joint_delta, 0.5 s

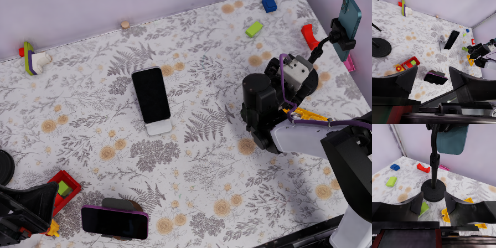R joints 11 114 49 42 73 20, 420 -384 82, 46 -88 -12, -89 -46 3, 62. L joints -4 54 56 -31 17 -19, 290 226 265, 82 -36 -45, -16 -89 43, 89. Camera 150 -6 772, 32 -10 -94, -31 -95 0

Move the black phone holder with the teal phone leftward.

R499492513485515503499
